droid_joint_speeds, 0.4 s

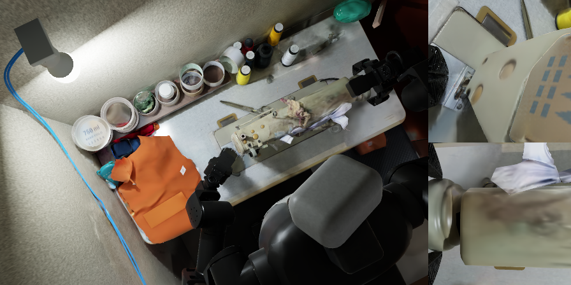R joints 55 -78 -45 -142 10 43 83, 281 -385 188, 0 0 -100, 100 0 0, 87. L joints 21 27 -20 -133 -20 51 -44, 288 76 12, 32 -56 -77, -87 -50 0, 0. Camera 248 165 1269, 8 -4 -100, -44 -90 0

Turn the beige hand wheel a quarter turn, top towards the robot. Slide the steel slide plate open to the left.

[0.00, 0.00, 0.00, 0.00, 0.00, 0.00, 0.01, 0.13, 0.03, 0.02, 0.07, 0.08, 0.05, -0.13, 0.01, 1.00]
